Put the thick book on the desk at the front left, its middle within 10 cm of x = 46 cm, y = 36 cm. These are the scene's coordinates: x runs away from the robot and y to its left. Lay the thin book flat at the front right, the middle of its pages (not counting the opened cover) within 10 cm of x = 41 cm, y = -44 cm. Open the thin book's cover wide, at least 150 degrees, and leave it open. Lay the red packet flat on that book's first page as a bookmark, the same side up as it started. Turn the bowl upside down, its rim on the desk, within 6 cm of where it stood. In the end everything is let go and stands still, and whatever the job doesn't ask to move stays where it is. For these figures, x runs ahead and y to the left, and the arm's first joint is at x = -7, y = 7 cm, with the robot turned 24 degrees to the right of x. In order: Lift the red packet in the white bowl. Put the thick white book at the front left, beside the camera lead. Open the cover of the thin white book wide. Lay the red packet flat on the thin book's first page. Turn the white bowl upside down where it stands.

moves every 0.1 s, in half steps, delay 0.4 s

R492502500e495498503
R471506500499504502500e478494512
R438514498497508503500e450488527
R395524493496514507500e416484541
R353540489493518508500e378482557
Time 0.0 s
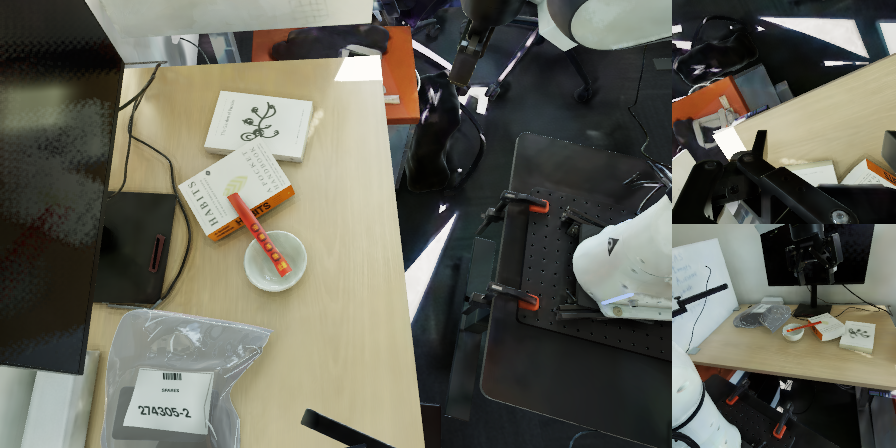C567 R548628370507598517457518411087e649547306

R317558482491524508500e342486567
R291582472489528507500e311498570
R273606462489532507500e289516570
R265630449488534507500e274538561
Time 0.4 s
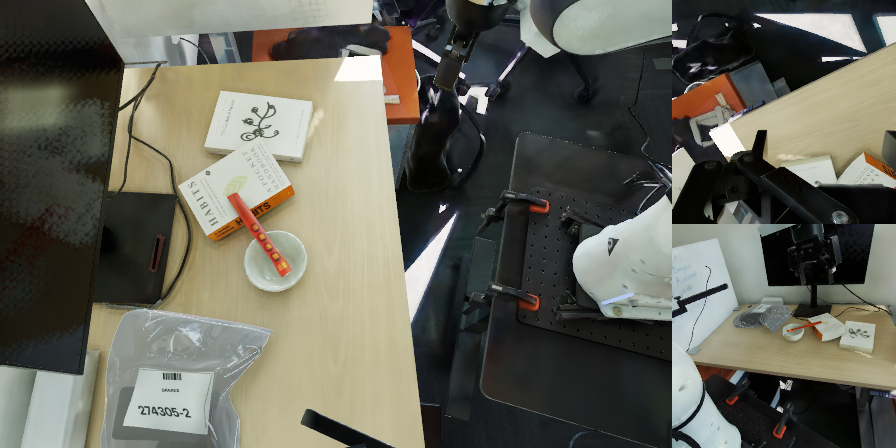C567 R539630369505599516454516413087e642546309

R325600464490526505500e330536544
R328612454491526503500e330554536
R327626443490530505500e332570524
R318648424489534507500e322590515
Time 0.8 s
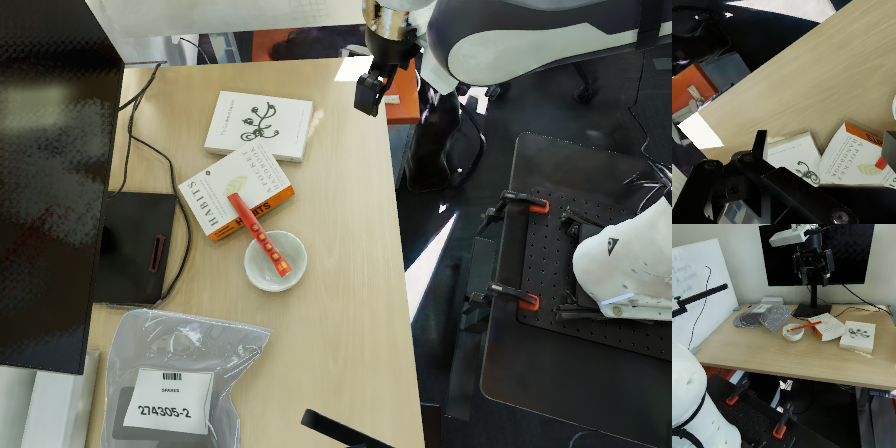C567 R507646362502599510441510420087e617547318

R322672412490536505500e319608505
R339682411493534504500e329620498
R362676418493532504500e350622490
R387652430494528505500e378614488
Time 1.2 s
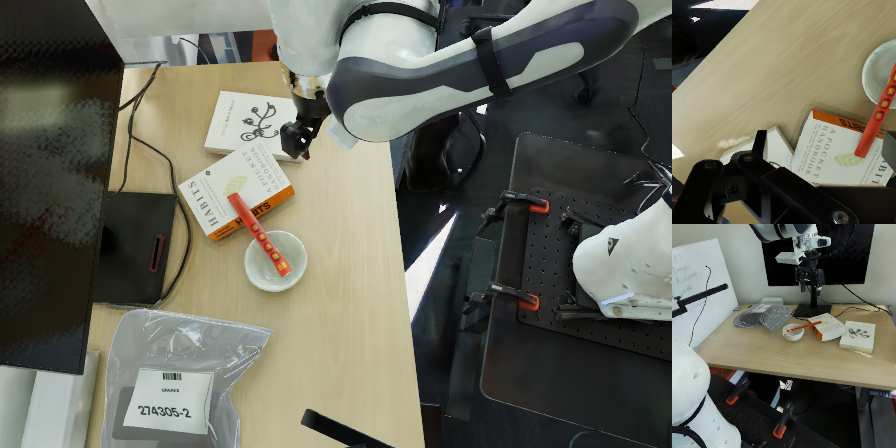C567 R485665351501600505431505428087e592556321

R412618446494524505500e410594487
R435574468497518503500e440568490
R456534487499514504500e466540494
R469506499499510504500
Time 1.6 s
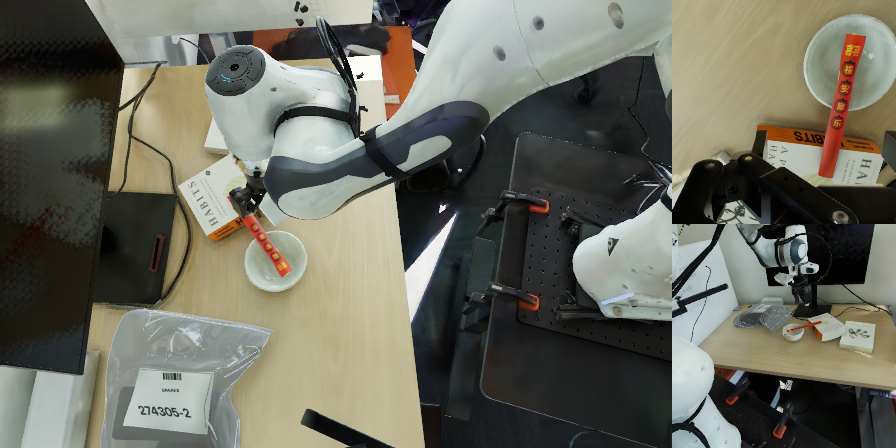C567 R469690338501600501422502437087e575568321

R478492504499506504500
R484488504499506504500
R489490503
R493494502
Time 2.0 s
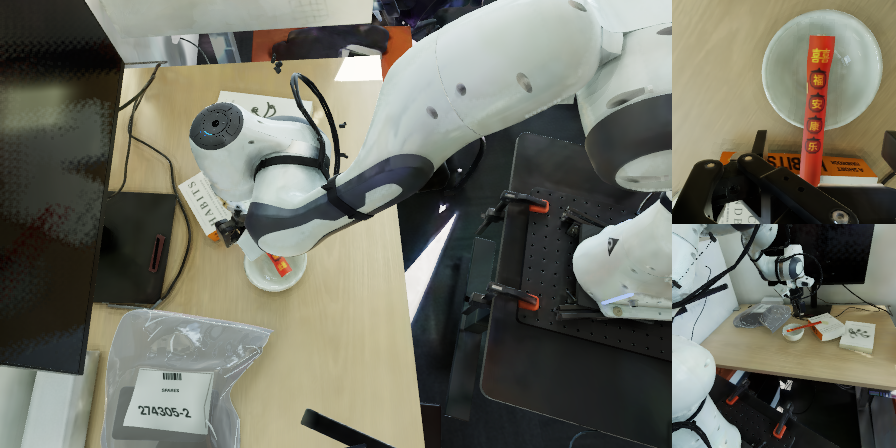C567 R463700334501600501419501442087e566577320

R495496503
R496498501
hold
hold
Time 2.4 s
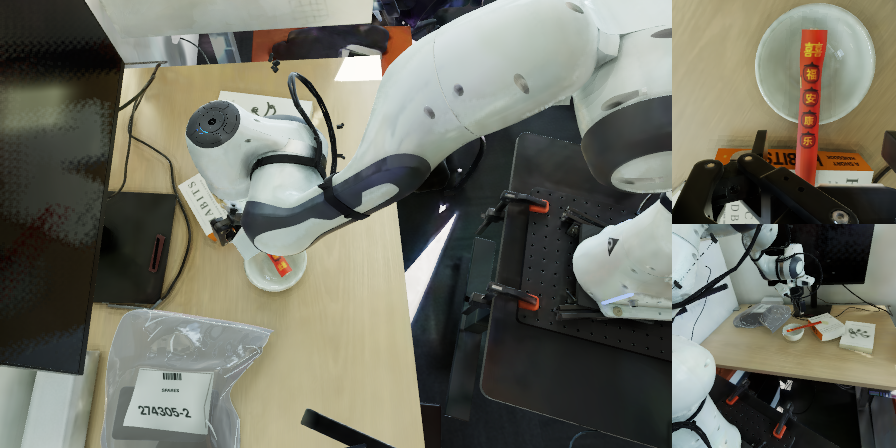C567 R462699334500600500418500443087e566577320

hold
hold
hold
hold
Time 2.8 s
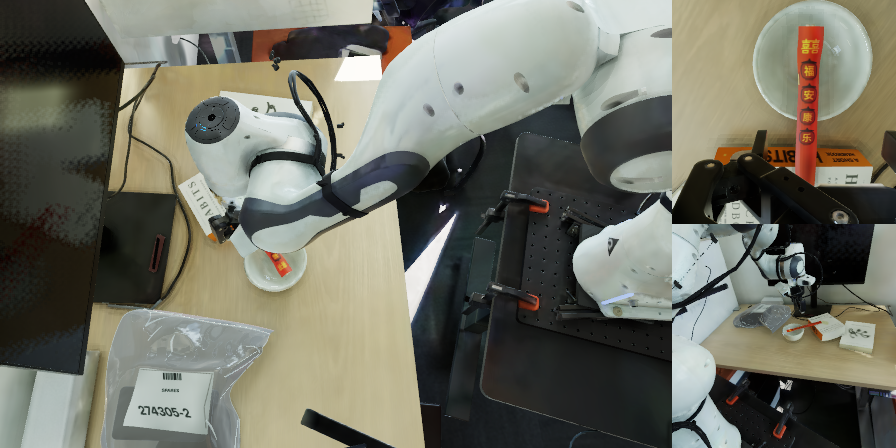C567 R461699334500600500417500444087e566577320

hold
R492526514500498500483
R481550528500498500483
R474570538500496500486
R467586546500494500479
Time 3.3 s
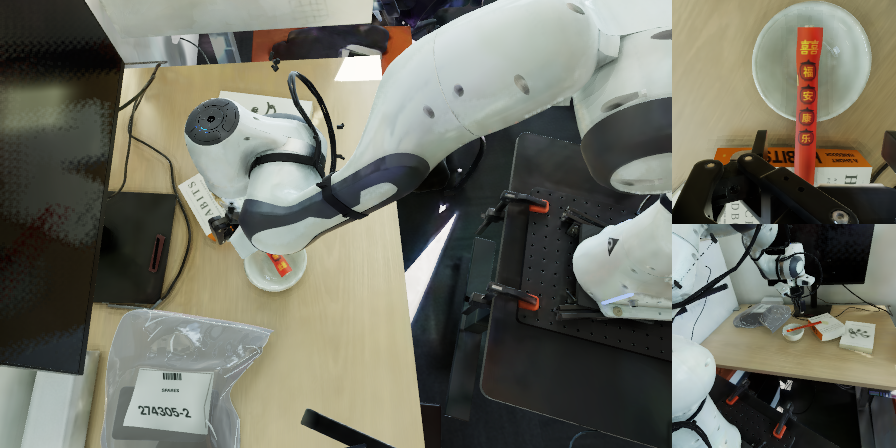C567 R461699334500600500417500444086e565579320

R462590549498492501483
R460586549498492501486
R466582538497492503495
R471580527497492503500
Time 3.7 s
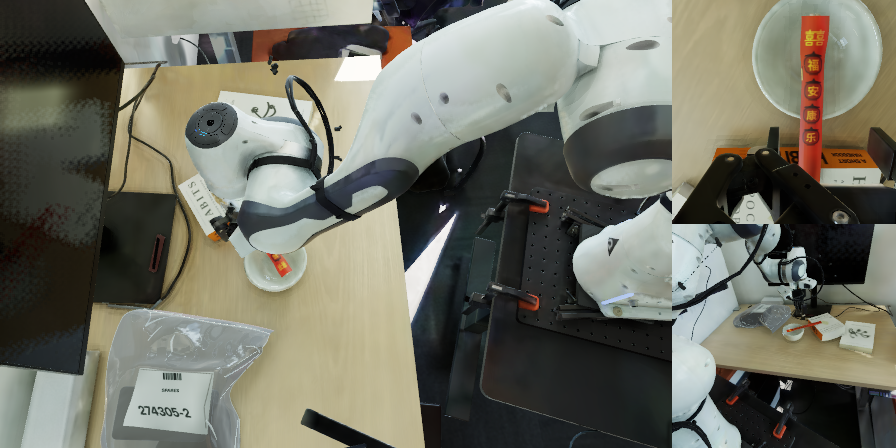C567 R459708339501600501417501445063e561585322

R478556512497492503500
R482530505497494503500
R485510500497494503500
R489496501497494503500
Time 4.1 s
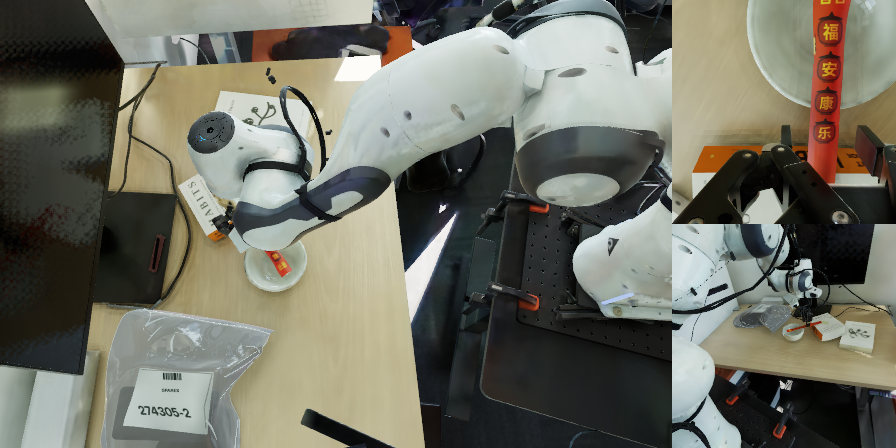C567 R456720344501600501417502444053e557594324

R492494500498494501460
R496494499498494501460
R498498499496496501460
R502500499496496501461
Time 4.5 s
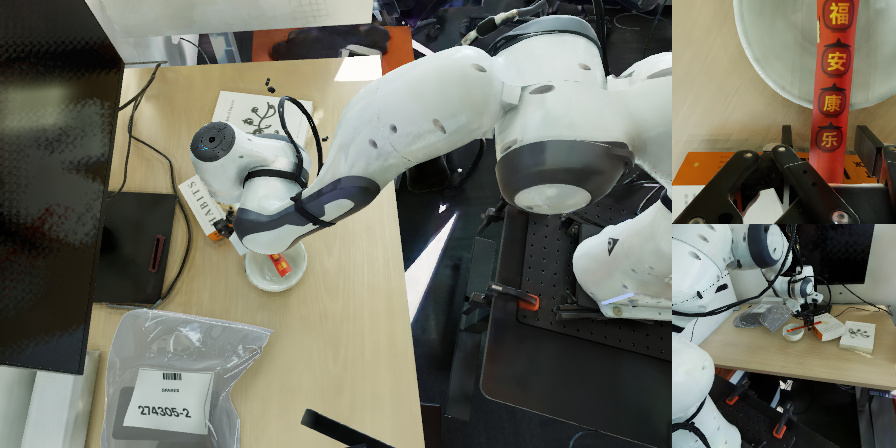C567 R455724345501600502417501444052e555598324

R502500499496498499470
R502500499498500499474
R502500499498500499474
R504502499500500500474
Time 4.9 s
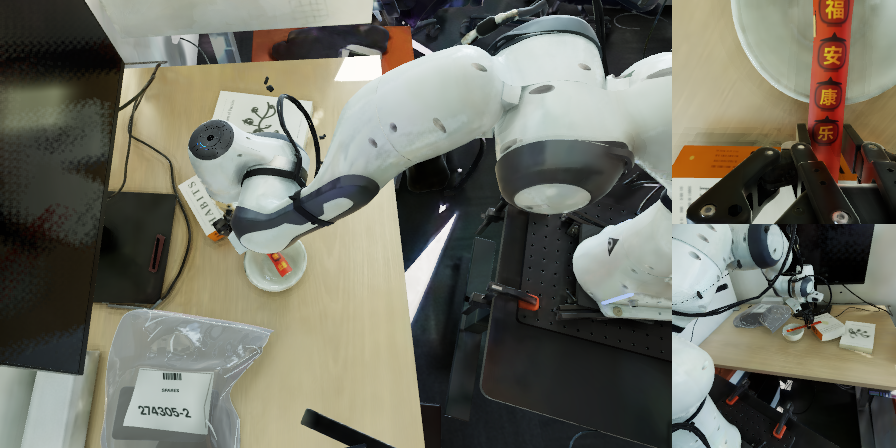C567 R454723345500600501419500442026e555598325

R504502499
R504502499
R504502499
R504502499
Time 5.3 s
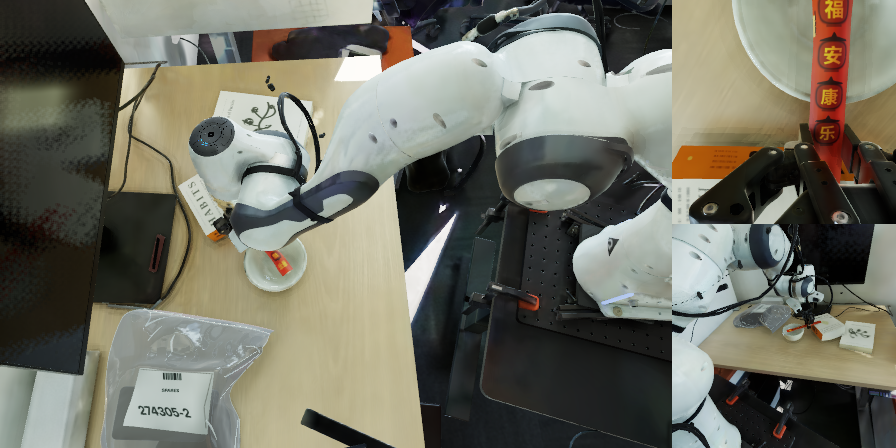C567 R454723345500600500419500442026e556597325

R505474497
R505448497
R518444476
R534444456
R554458433
R566472420
R555480437
R552488445502506499490
R548494452504506501490
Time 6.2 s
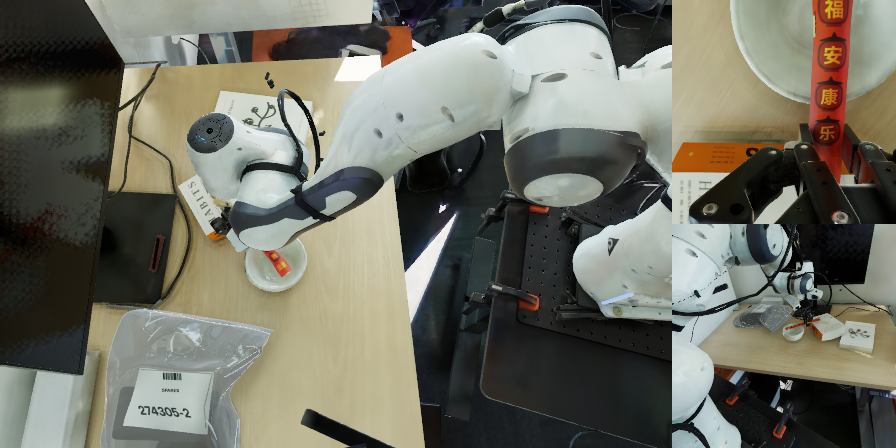C567 R455718341499600499420499440026e557593324

R537510467504508501490
R527526479504508501490
R517524493504508501490
R508518500503506503490
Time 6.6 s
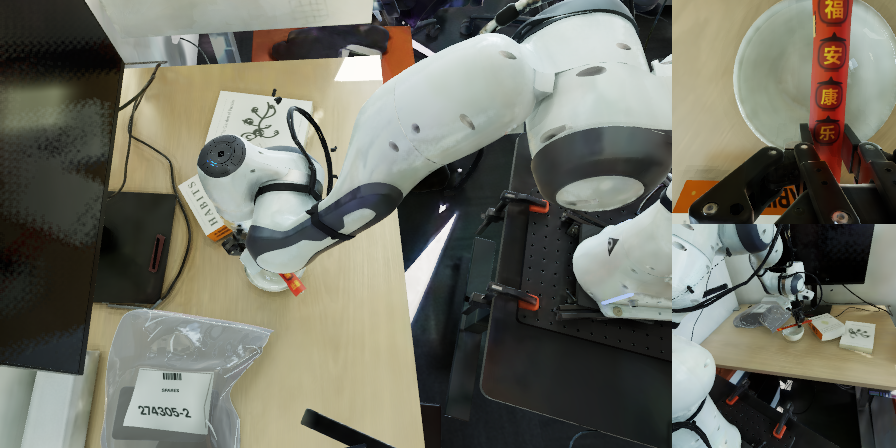C567 R462718331501600499421500439026e559588320

R499510504503506503490
R497502503503506503490
R497498503503506503522
R497496503503506503522
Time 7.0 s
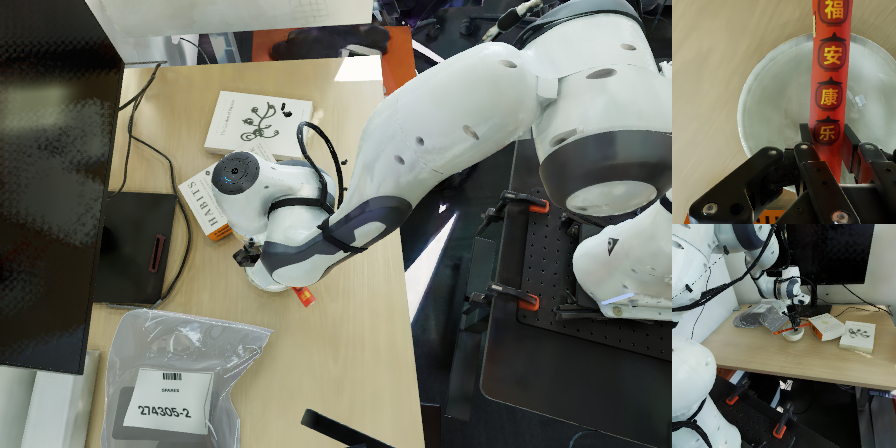C567 R466722328501600499420500440026e560587319

R500452506503506503529
R506408508504506501521
R535376517504506501528
R569360527502506499519
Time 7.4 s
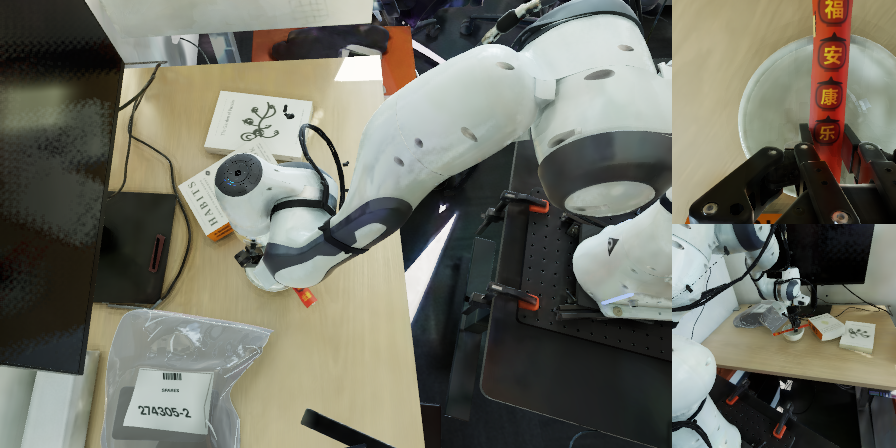C567 R466723328501600499420500440038e560586319

R603358538503506497533
R595396533503506497525
R605402534503502497516
R581434523503500497506
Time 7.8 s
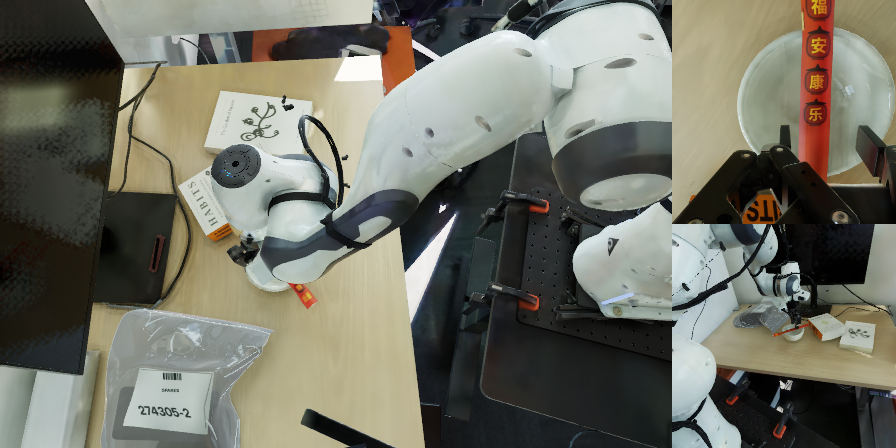C567 R466710329498600499420498440067e565578319

R560458516
R538474512
R524484509
R516488509
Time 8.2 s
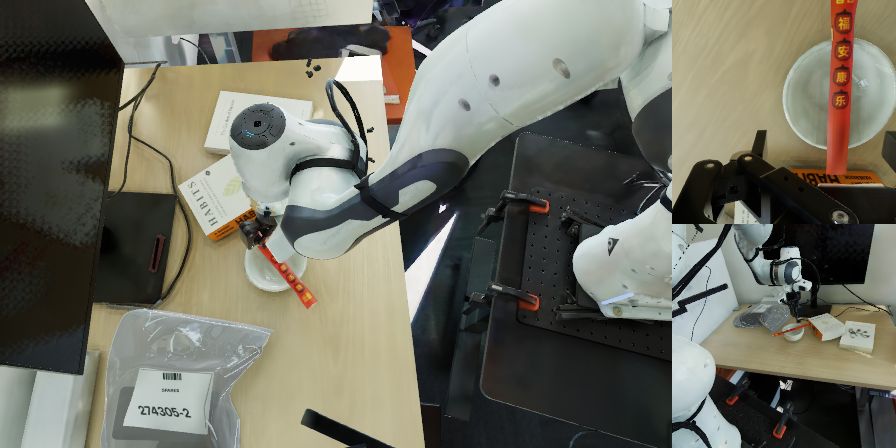C567 R476698333498600499419498442088e574568320

R512488510
R508488509
R506488506
R505492504
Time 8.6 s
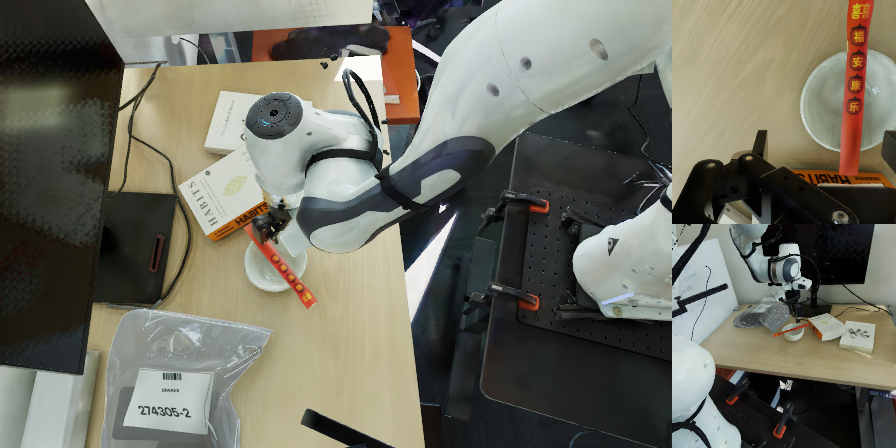C567 R480696333499600499419498441087e578565320

R504496499
hold
hold
hold
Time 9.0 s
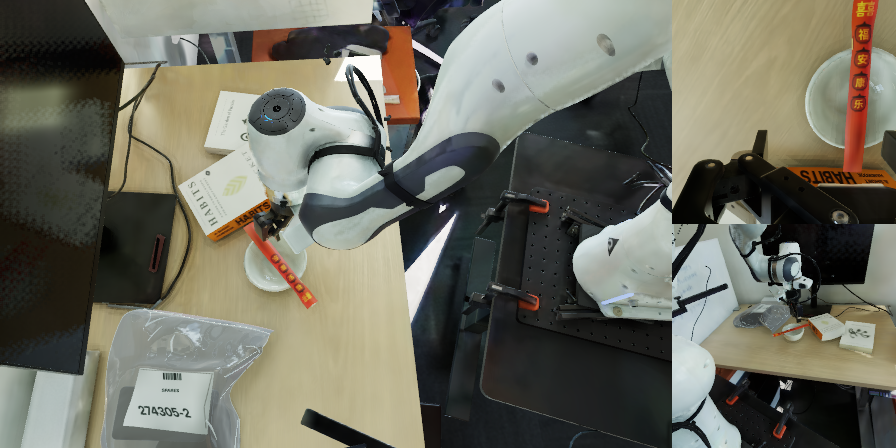C567 R480695334499600500419499441087e578564319

hold
hold
hold
hold
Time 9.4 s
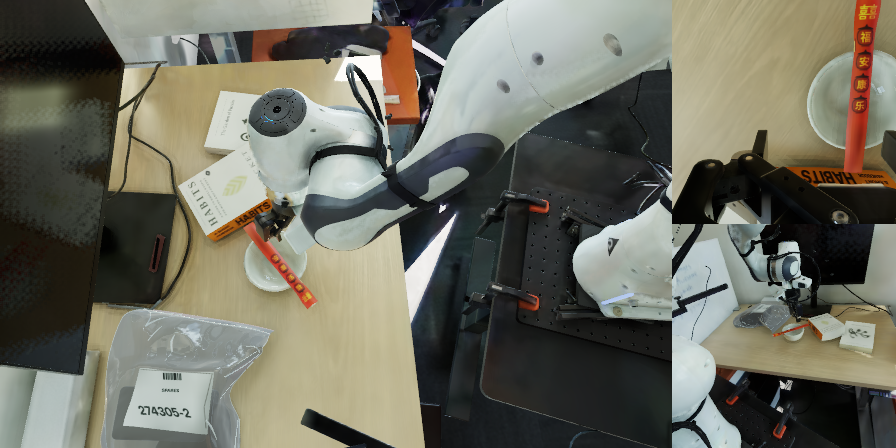C567 R481695334499600500419500441087e579563319

hold
hold
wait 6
R498504501498500499500e496504501
R499508502496500499500e494506505
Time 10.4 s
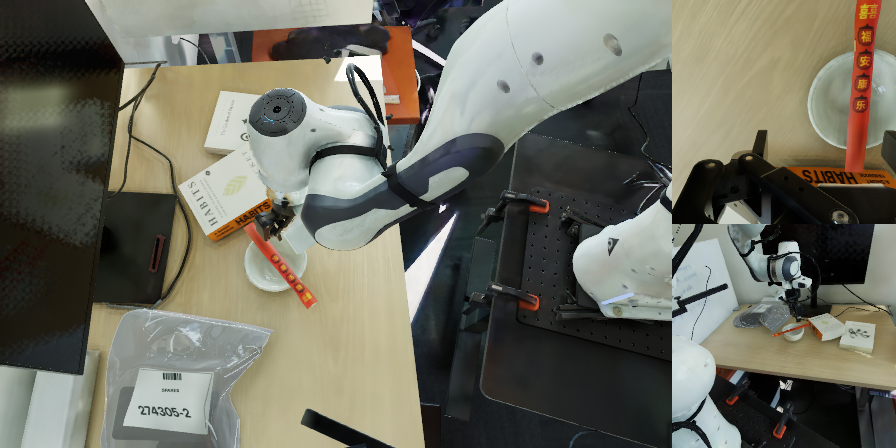C567 R481695334500600500419500441087e579564319

R503512505492502498500e491508508
R505520506486502498500e490510512
R506524508478502497500e487514517
R507530511471500500500e485518523
R506534514468498503500e481520528
R504536516465498506500e480524532
R501538517462498509500e479526535
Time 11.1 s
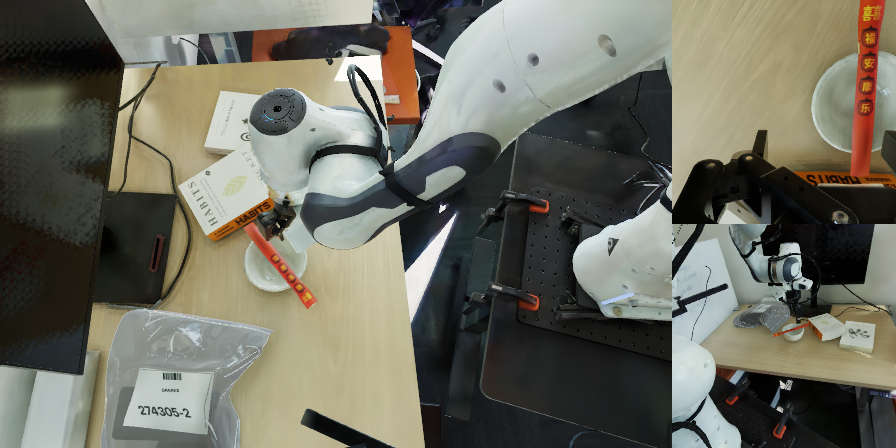C567 R483697335501600495418498444087e578565321

R495538515459498512500e478530539
R490538518457500518500e478532544
R483536520458502523500e477534547
R478534525458504529500e480536551
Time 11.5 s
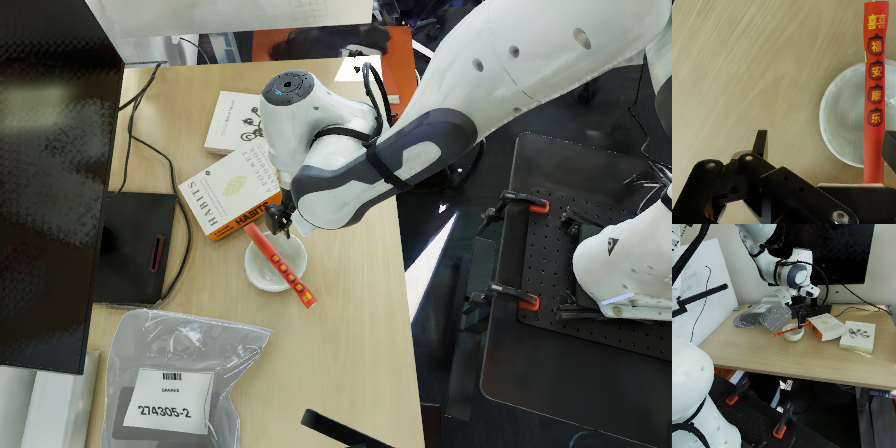C567 R486703337500598479417488446087e576567324

R472532529460506536500e482538553
R464528535462510541500e483538555
R460524542468512545500e487538557
R455522551473516548500e489540557
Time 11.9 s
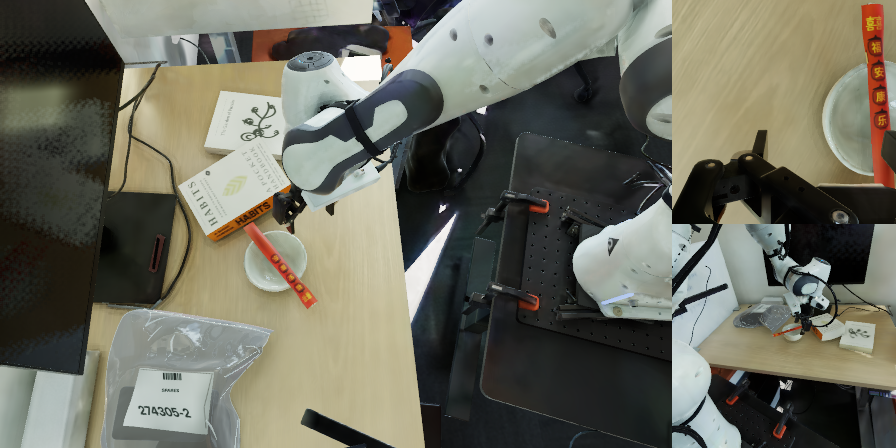C567 R486708340493592462417473451087e574570329

R452518561478518552500e491540558
R453516571484520554500e495540559
R455516580490524553500e497540560
R459514588494526553500e499538558
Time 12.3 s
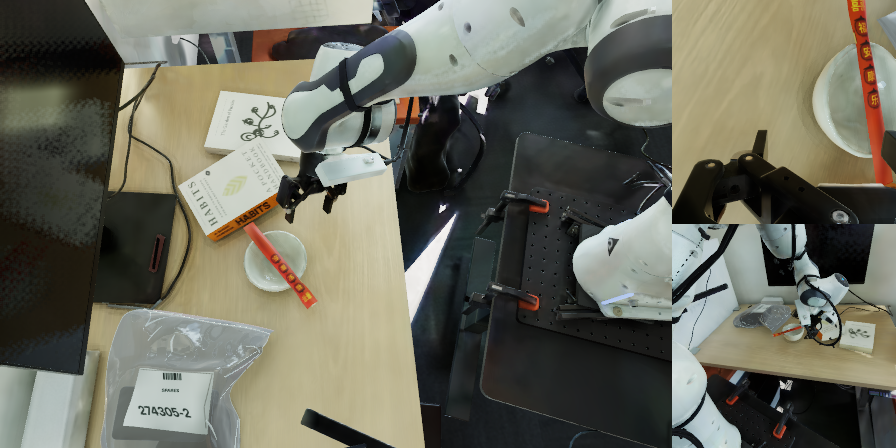C567 R482713346470580448422448465087e572575337

R461514593501528551500e502538555
R467512596505528545500e503536553
R470512598510528543500e504534549
R475512595512528537500e505532545
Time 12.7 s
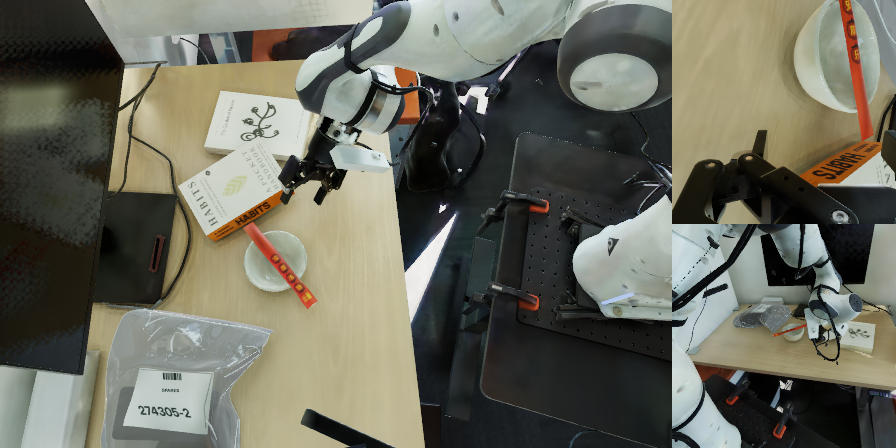C567 R478715355449568447431431477087e571580343

R481512590513526533500e506530542
R488512582515524527500e505526537
R491510570514522523500e507522531
R493508558511518518500e506518527
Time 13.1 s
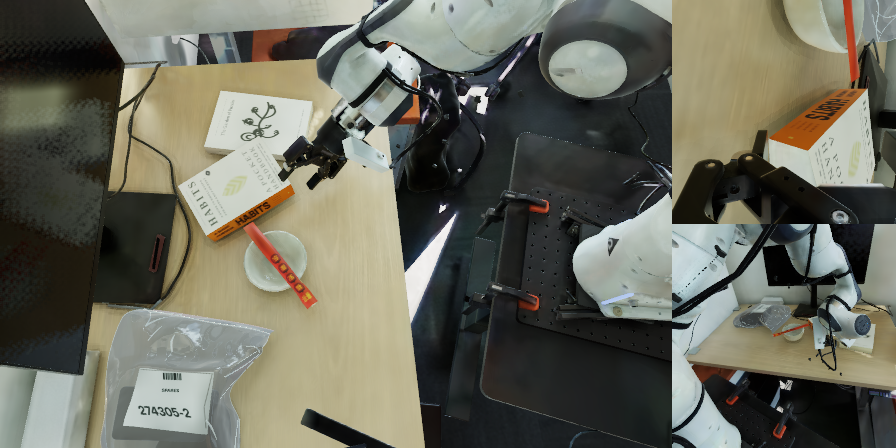C567 R475717370428556459445418484087e571584349

R494506542510514514500e504514520
R496504528507510511500e504510516
R495504517506506508500
R496504513505504506500
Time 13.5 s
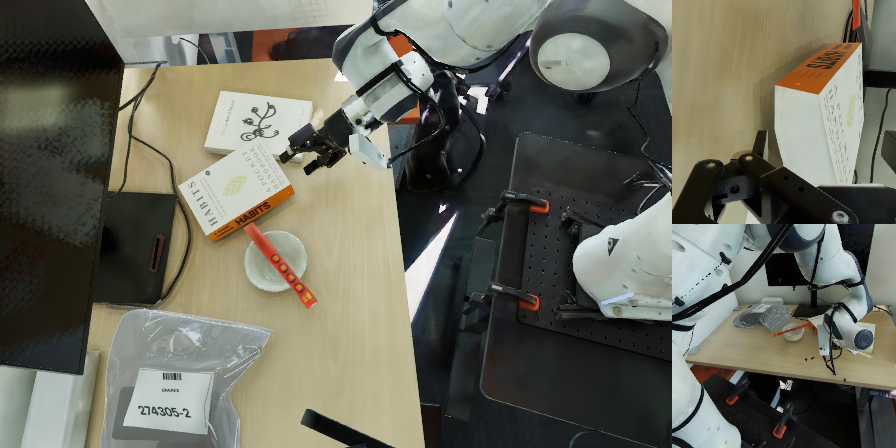C567 R474718379420551468451414485087e572586353

R498504514505504506500
R498504514505504506500
R500506513503504503500
R502506509
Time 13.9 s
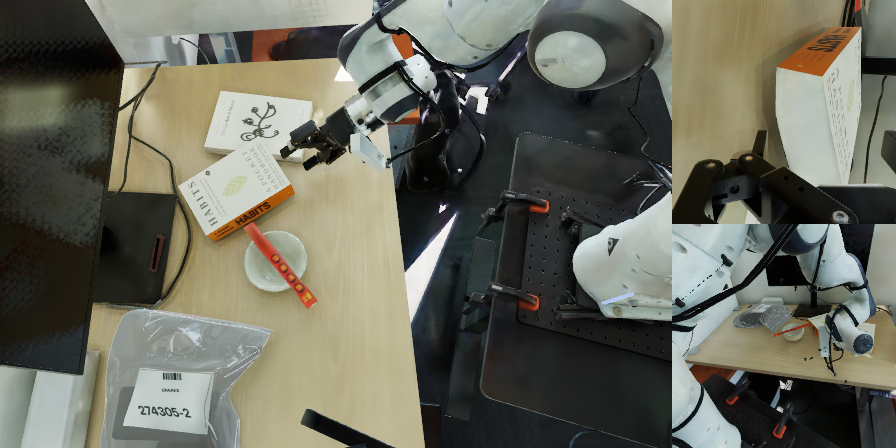C567 R474718380419550470453413485087e572587354

R501504504
hold
hold
hold
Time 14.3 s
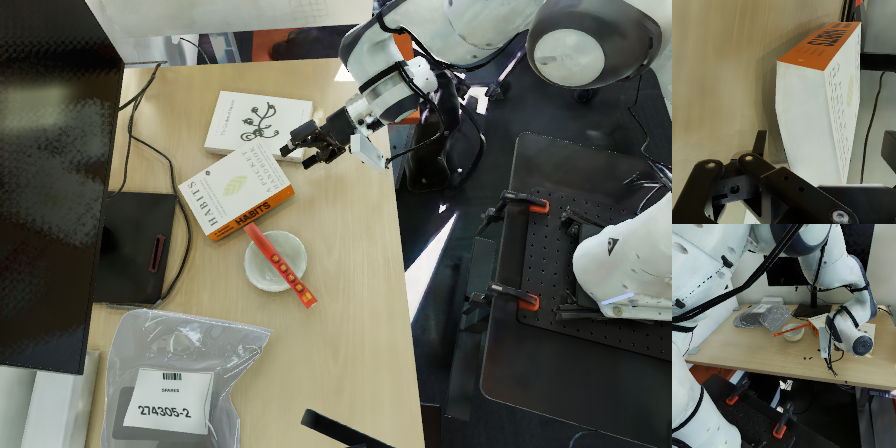C567 R474718382417548472454412485087e572588355

hold
hold
hold
R496504499
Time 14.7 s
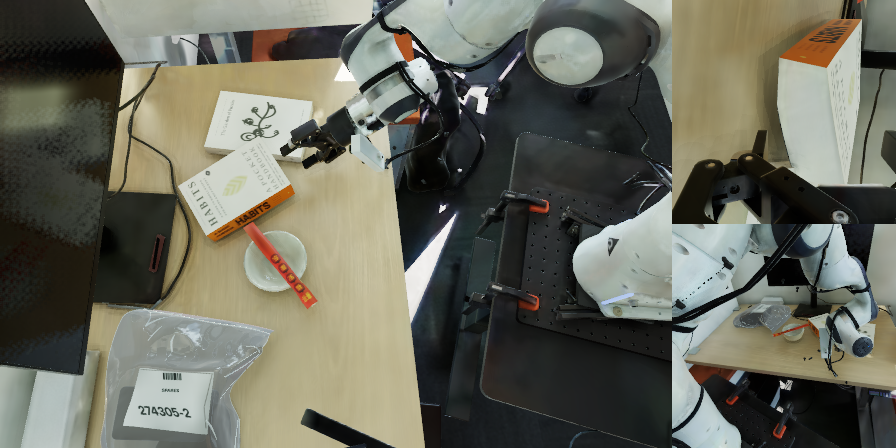C567 R473718382417548472455412485087e572588355

R491506495
R489508495
R485510493501502498500
R483514493
R483514493
R481516492502502499500
R481516492
R483514493
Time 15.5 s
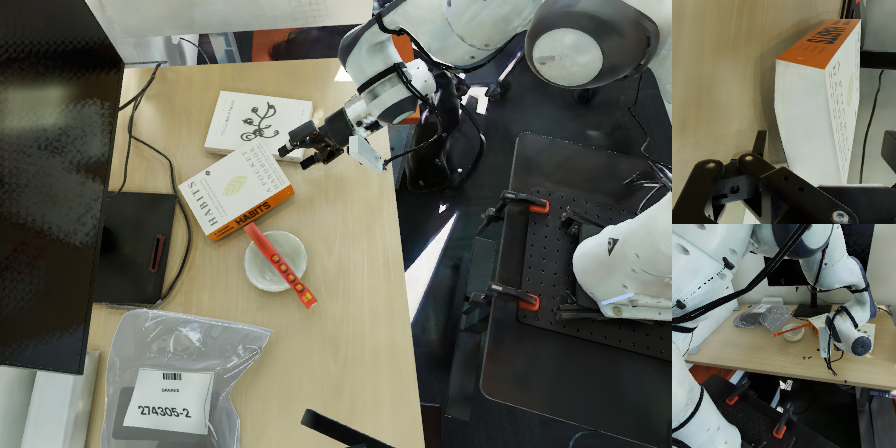C567 R472719381417548472454412485087e572589355

R483514493501502498500
R483514495
R483514495
R481514494501502498500
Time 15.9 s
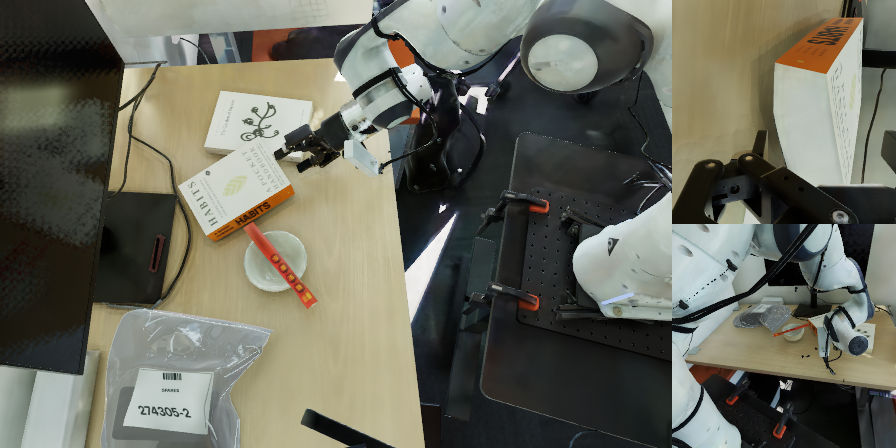C567 R469720380416548473454412485087e570590354

R481516494
R483514495
R483516495502502499500
R483518495
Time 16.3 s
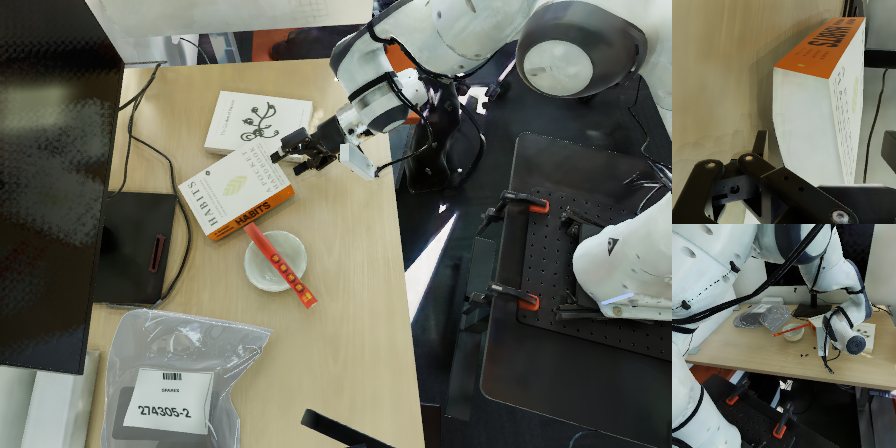C567 R467721379416548474454412486087e569592354

R487516496
R490518497
R494520498
R496524501
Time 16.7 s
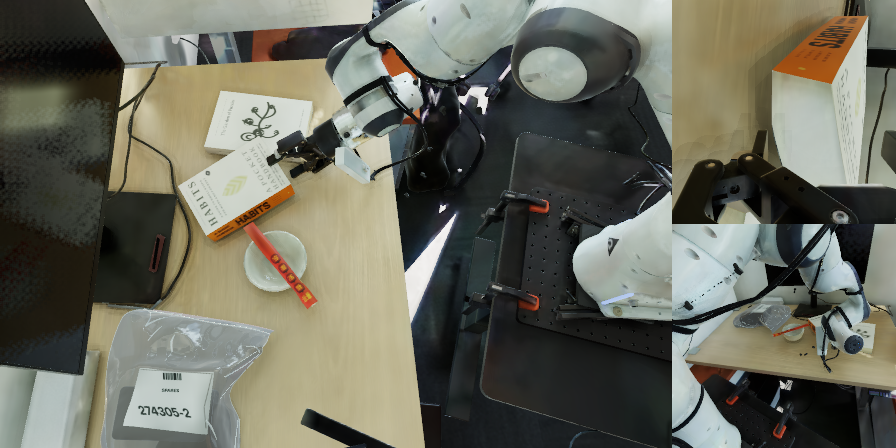C567 R465723378416548475454412486087e568593354

R498526501
R498526501
R496526501
R500500500500500500500
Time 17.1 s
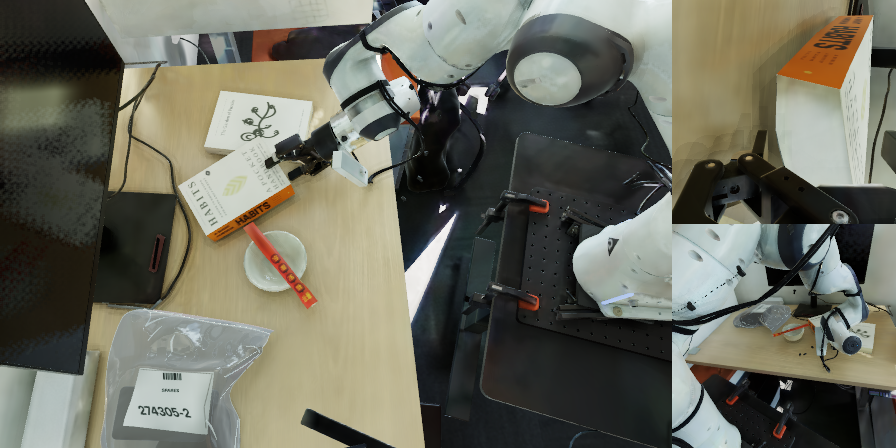C567 R465725378416548475454412486087e568595354

hold
hold
hold
R501498498
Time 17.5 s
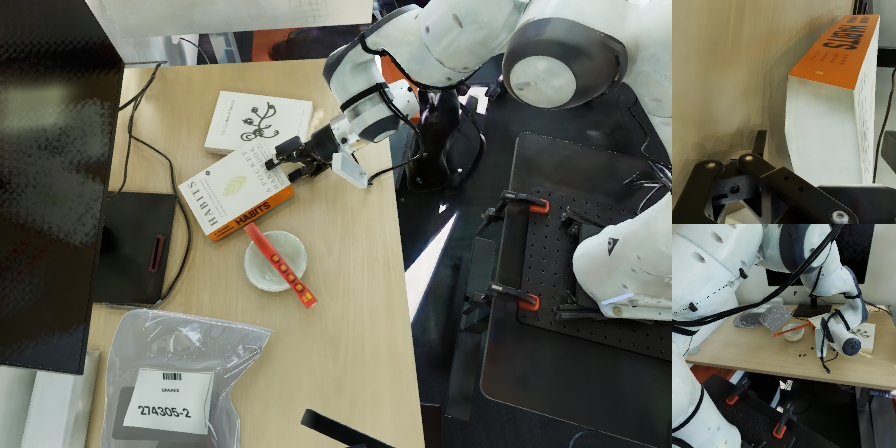C567 R464726378416548475454412486087e567596354

hold
R494498498
R490498497
R487498496
R485500495
R482502497
R480504496
R480504496
R480506496
R480506496
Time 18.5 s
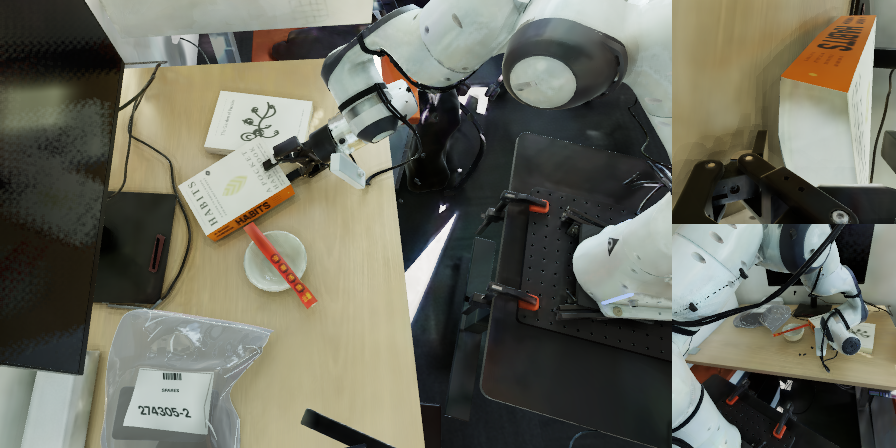C567 R463725377416547475455412486087e567596354

R478508496
R478508496
R478508496
R478506497
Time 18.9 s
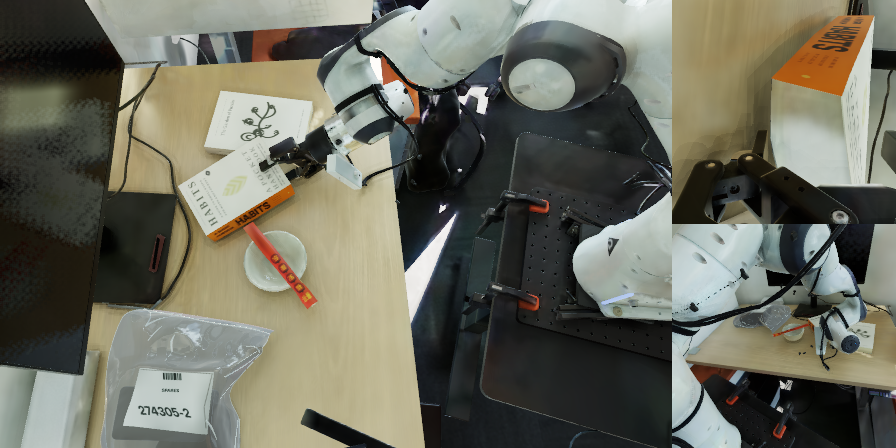C567 R461725376415547475455412485087e566597353

R478506497
R482496499497504495492
R485488500497504495492
R498482501494502506479
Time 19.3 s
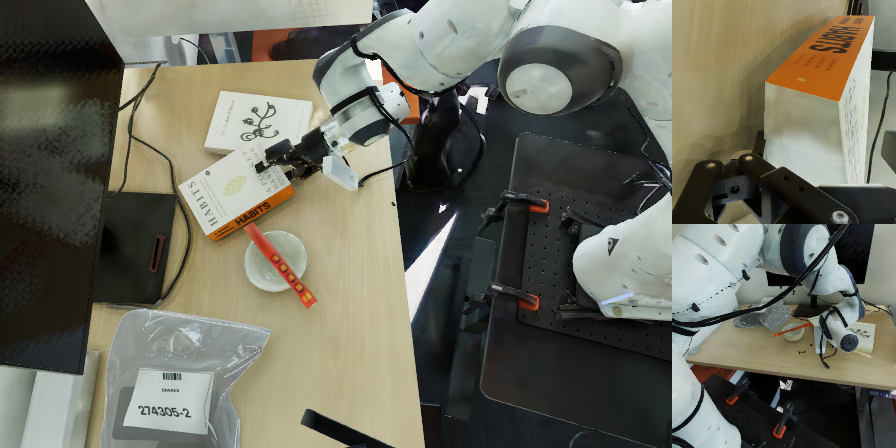C567 R458725376415547475455412485087e566598353

R506472502490502518486
R513464504487502529474
R519458506486500538484
R517464505491500531460
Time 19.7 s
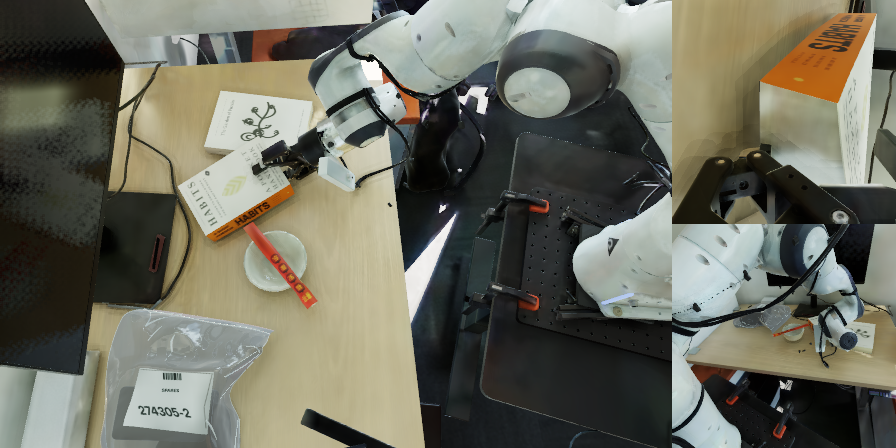C567 R457725376415548476455412485071e566598353

R511472503494500521460
R506478500497500511460
R501478496496498507460
R499476496496498507460
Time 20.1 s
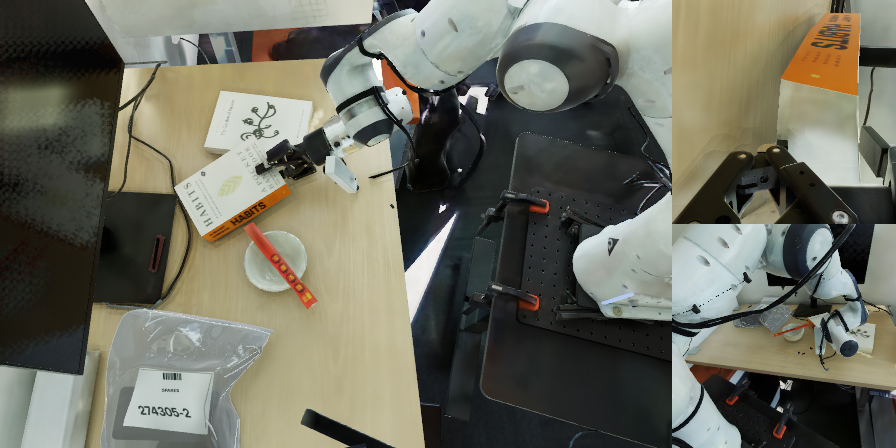C567 R459723376410536474466407489056e567599355

R499476496496498507490
R501478496496500505490
R501482496
R503486497
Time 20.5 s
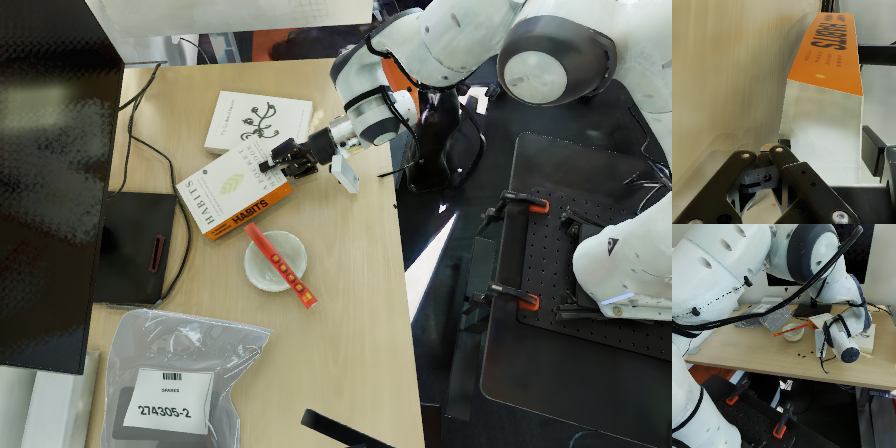C567 R460722377409533474468406490055e568600358

R502488499
R502492499
R502496501
hold
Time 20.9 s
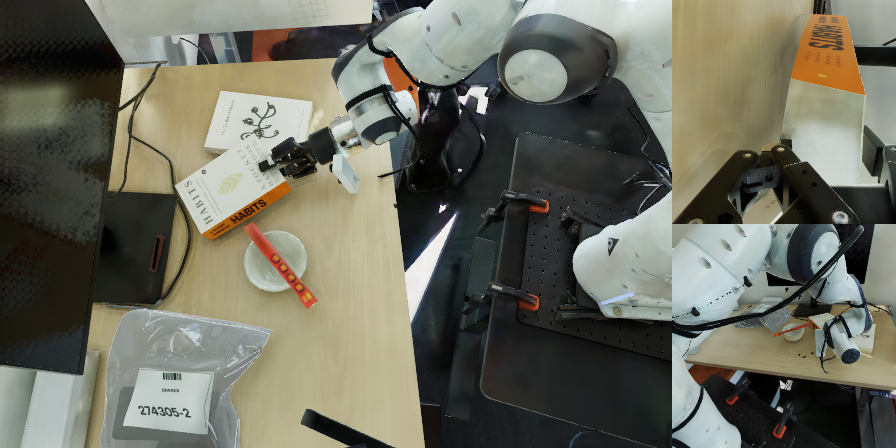C567 R460721377409531473470405491053e568599358

R504504501
R504504501
R504504501
R501504502
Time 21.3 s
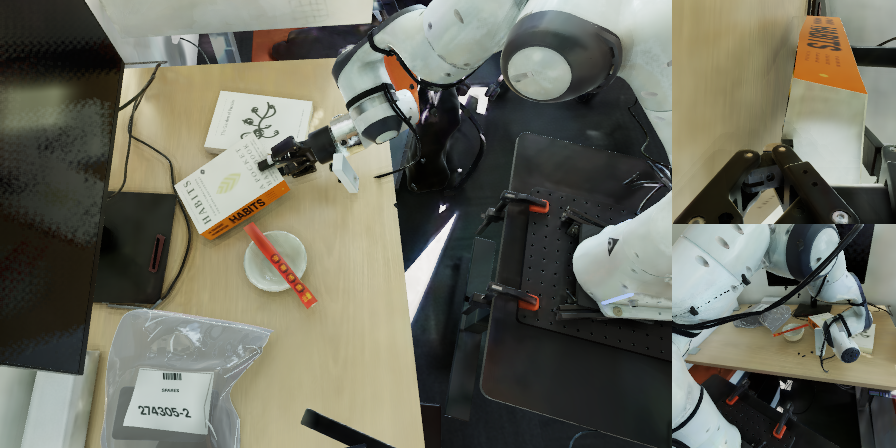C567 R460719376409531473471405491051e569598357

R501480502498500506490
R499456502496500513490
R498434501496500522490
R498418501494500525490
R516410495494496525460
R535402490495492524460
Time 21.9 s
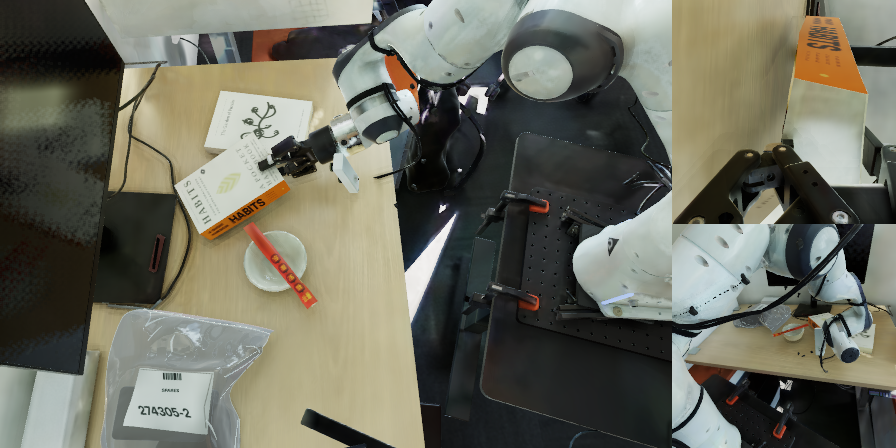C567 R460717376408528473473404493050e570597358

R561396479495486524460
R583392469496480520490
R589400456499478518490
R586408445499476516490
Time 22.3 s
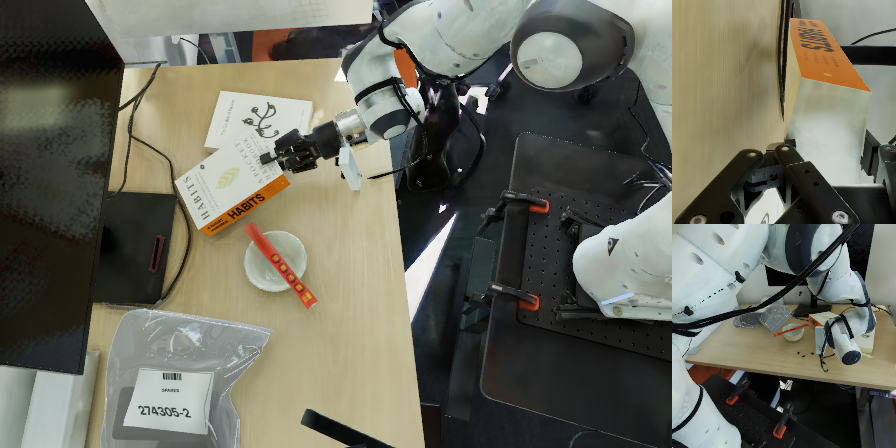C567 R463710377406520472480402496048e573592360

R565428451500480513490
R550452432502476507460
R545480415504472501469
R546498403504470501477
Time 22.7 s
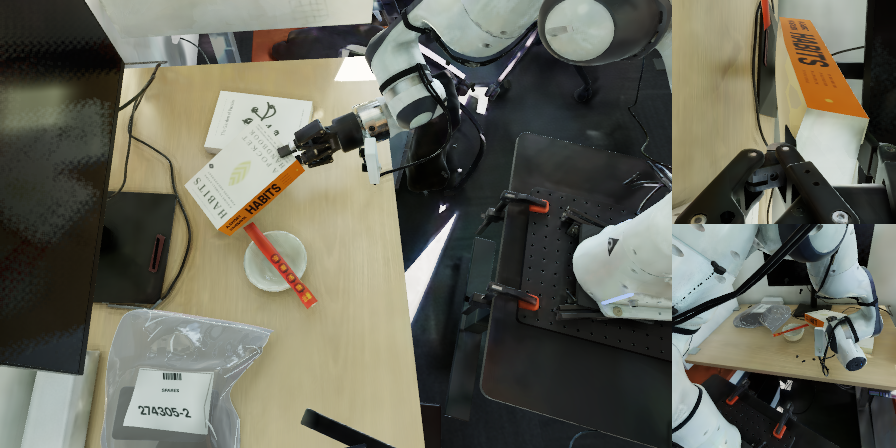C567 R476698373407512465488401497036e579585360

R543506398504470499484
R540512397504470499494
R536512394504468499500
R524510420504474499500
